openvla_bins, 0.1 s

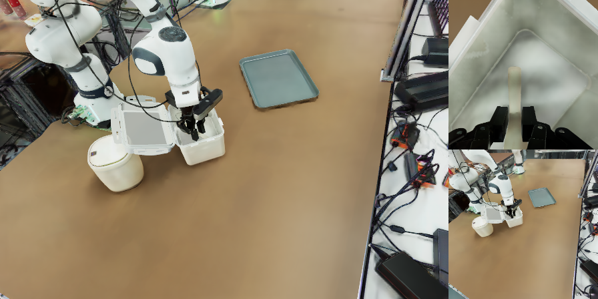R -89 -57 1006, 12 65 75, -57 66 -48, 17. Camera 743, -12 -65 -75

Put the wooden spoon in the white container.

128 128 128 128 128 128 0
